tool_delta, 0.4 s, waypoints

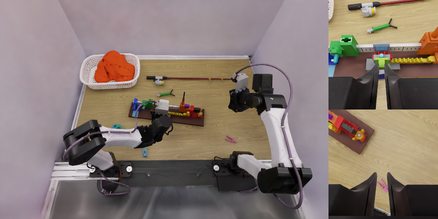R 321 727 435, -29 76 58, 90 0 44, 18. L -8 816 447, 14 26 95, 99 2 -15, 10. Camera 938, 0 87 49, 100 -1 0

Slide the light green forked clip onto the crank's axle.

R499499500500500500501 L490500503501501498490
